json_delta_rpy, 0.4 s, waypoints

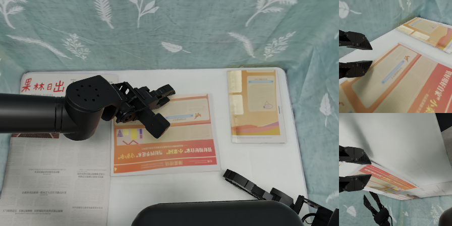R 149 -155 56, 52 68 -52, 32 41 86, 26. L 422 21 57, 43 -52 -74, -47 57 -68, 29. Camera 156 29 761, 28 -1 -96, -5 -100 0

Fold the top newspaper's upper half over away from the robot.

{"right": {"position": {"x": 3.9, "y": 1.7, "z": -14.7}, "rotation": {"roll": 0.0, "pitch": 0.1, "yaw": 0.0}}, "left": {"position": {"x": -3.1, "y": 1.1, "z": -17.3}, "rotation": {"roll": 0.1, "pitch": 0.2, "yaw": 0.1}, "grip": 0.28}}
